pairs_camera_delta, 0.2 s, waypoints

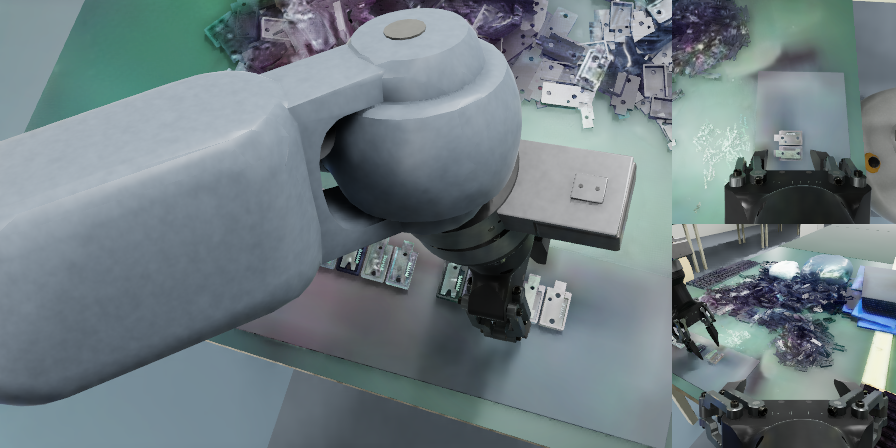R 365 159 484, -12 -60 79, 98 -21 -2, 103. L 148 52 677, 36 34 87, -28 93 -24, 54. Camera 697, -7 -27 -96

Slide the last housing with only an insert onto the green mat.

L: position x=+0 y=-2 z=-1 rotation rx=+0.1 ry=+0.1 rz=+0.0 grip=+1
